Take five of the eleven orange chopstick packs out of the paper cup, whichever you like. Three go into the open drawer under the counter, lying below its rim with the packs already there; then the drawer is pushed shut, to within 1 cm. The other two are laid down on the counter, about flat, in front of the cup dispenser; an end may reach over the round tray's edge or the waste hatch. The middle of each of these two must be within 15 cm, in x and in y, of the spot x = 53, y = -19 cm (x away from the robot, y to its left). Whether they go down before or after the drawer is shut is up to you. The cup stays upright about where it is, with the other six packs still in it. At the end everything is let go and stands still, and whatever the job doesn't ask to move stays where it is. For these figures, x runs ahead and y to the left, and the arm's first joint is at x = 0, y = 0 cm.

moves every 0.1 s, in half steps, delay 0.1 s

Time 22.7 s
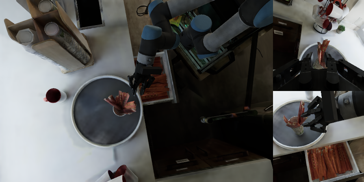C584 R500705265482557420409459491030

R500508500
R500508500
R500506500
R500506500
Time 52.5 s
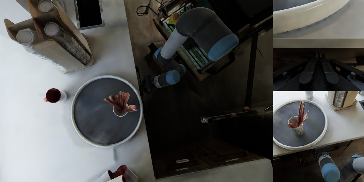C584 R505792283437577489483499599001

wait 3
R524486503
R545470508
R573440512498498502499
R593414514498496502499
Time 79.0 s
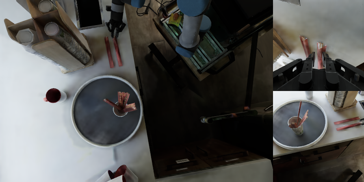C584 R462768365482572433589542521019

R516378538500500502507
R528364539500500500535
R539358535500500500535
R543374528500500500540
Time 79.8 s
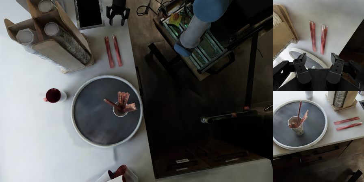C584 R469742372482572433588542521063

R511474505500500500519
R505486503500500500511
R503494503
R502496502
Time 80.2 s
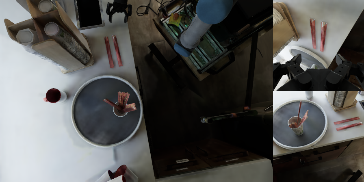C584 R471738372482572433588542521085

hold
hold
hold
hold
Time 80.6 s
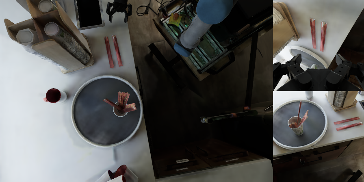C584 R471737372482572433588542521085

hold
hold
hold
hold
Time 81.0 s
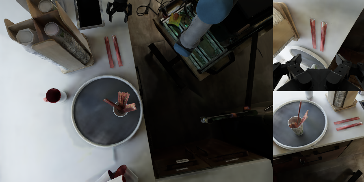C584 R471737372482572433588542521085

hold
hold
hold
hold
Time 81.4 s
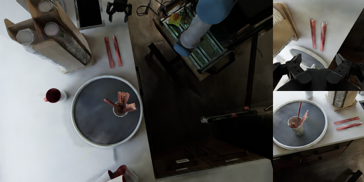C584 R471737372482572433588542521085

hold
hold
hold
hold
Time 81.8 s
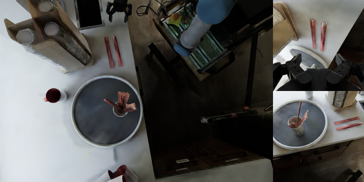C584 R471737372482572433588542521085

done
